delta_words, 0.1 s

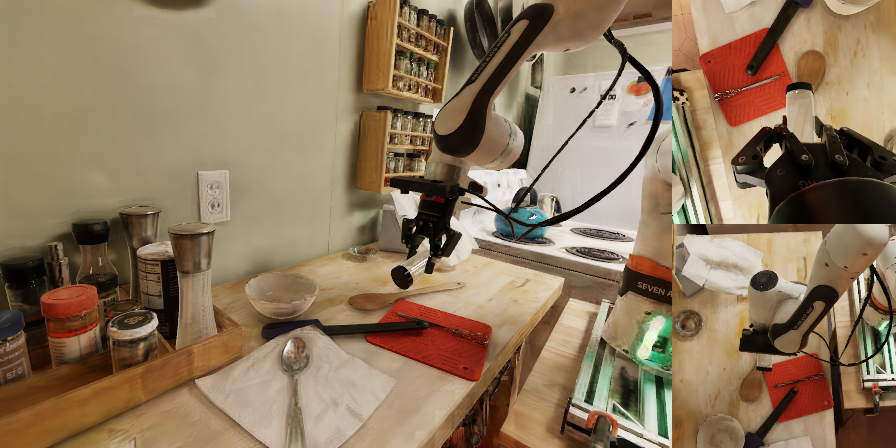R 194 244 673, -21 96 -17, -60 1 80, 48. Camera 323, 1 23 97, 100 -5 0

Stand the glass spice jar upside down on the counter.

R left 5 up 17 away 23 tipaway 9 tipright 10 close 41
